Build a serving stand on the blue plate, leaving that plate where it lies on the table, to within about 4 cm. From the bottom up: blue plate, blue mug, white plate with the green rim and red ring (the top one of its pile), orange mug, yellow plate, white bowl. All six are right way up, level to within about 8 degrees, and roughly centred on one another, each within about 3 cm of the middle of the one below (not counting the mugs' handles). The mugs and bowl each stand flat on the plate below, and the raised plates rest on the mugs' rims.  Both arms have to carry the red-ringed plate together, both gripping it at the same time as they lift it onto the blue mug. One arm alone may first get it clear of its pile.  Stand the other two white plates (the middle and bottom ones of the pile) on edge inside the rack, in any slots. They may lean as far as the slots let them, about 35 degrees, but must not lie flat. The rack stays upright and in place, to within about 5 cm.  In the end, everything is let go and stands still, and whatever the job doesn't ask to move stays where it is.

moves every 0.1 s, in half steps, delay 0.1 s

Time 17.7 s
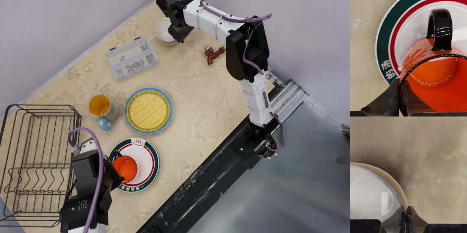C576 R501684380512590542569522432005 L446666242480594528584502554004

R512518497 L497446514510498503497
R512518497 L495444516512498503497
R510516497 L494448518512500505497
R508510499 L495454516512500505497
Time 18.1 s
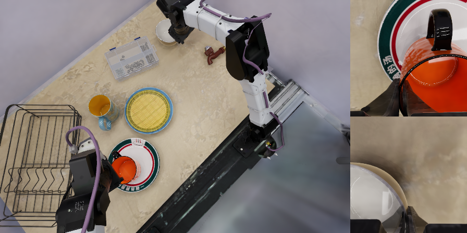C576 R502686380513590541569521431005 L446663242481594527584502554004

R506504501 L495460516512500505497
R506504501 L497462516512500503497
R504504498 L496462518514500503497
R504504498 L496462520514500503497
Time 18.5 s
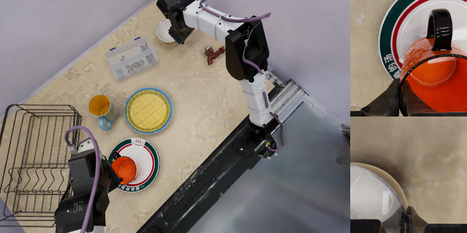C576 R502686380514590542569521431005 L446662241481594527584502554004

R504504496 L496466518514500503497
R504504496 L497476514510500503497
R504504496 L499490506
R504504498
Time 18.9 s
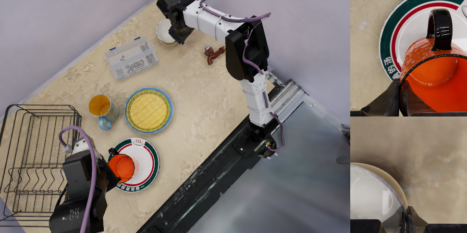C576 R502686380514590542569521431005 L445657243479592532584500554004

R504504498 L500504502
R504504496 L500504502
R504504496 L500504502
R504504496 L500504502
R504504498 L500504502
R504504498
R504502496
R504502498
R504502498
R504502498498498500532 L523496512
R502502498498498500532 L546488522
R502502496498498500527 L569482534
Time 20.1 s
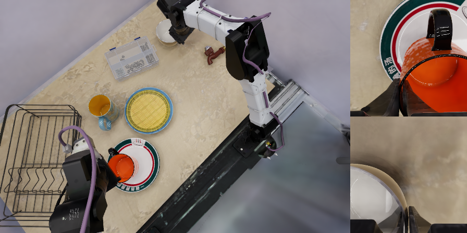C576 R503687380514590541569521430021 L446657244478592532585501553004

R492496497 L583478537
R484494495 L579480533498490498497
R486492495 L576488527496486498497
R488490497 L574494524496486500497
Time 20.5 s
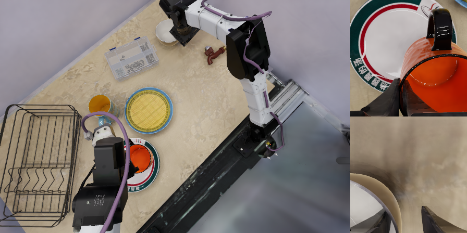C576 R505687380515590541568520430036 L460654252480592535587500549004

R490486497 L574498524496486500497
R490486497 L547500512496486500497
R490474495 L547500514496486500497
R488462495 L551498516498486502497
